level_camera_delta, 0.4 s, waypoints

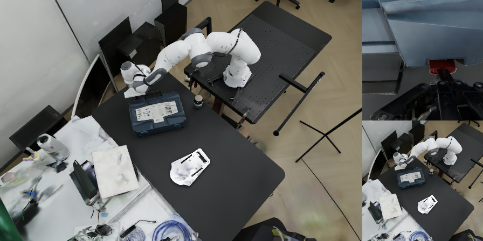R -326 1435 928, 2 100 0, -98 2 -21, 0. Camera 1520, 0 89 45, 100 0 0

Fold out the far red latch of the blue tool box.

R495531515500497502501
